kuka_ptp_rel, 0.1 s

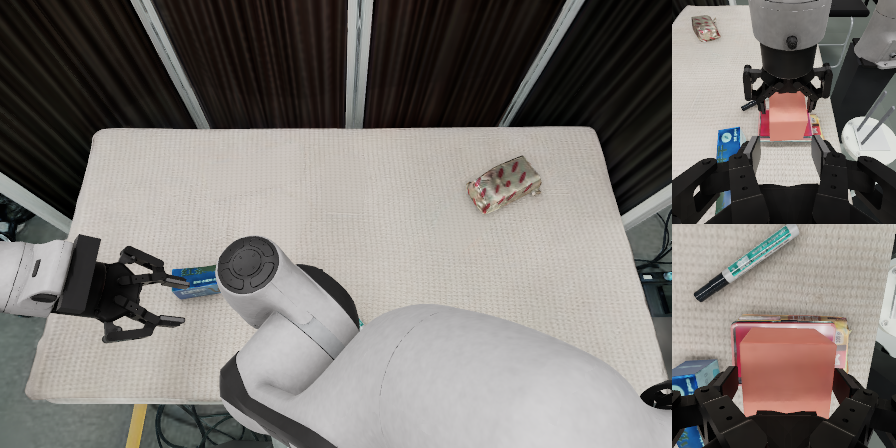R joints 9 7 37 -144 -8 149 94, 315 91 95, -1 0 -100, -100 -7 1, 83. L joints -46 -82 83 -158 32 113 30, 316 239 223, 2 -76 -64, -100 -4 2, 46. Camera 178 -8 872, 39 1 -92, 3 -100 0

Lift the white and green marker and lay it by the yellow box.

R: PTP_REL {A1 -0.20, A2 -0.72, A3 0.33, A4 -0.06, A5 0.96, A6 -0.46, A7 -0.70}
R: GRIP(84.5)
L: GRIP(46.0)
